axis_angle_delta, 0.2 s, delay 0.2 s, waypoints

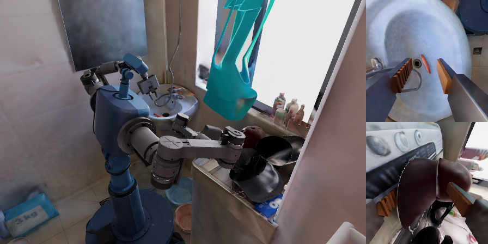R 444 -273 882, 84 -37 -40, 42 -2 91, 60. L 401 410 880, 25 -18 -95, -96 7 -27, 33. Camera -282 -866 1640, 49 66 -56, 80 -60 0

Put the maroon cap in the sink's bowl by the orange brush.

right position: -0.1 0.0 2.7; rotation: -0.44 -0.90 0.02 10.9; gripper: 0.0
left position: 0.0 0.0 0.0; rotation: 0.26 -0.08 -0.96 0.3; gripper: 3.3
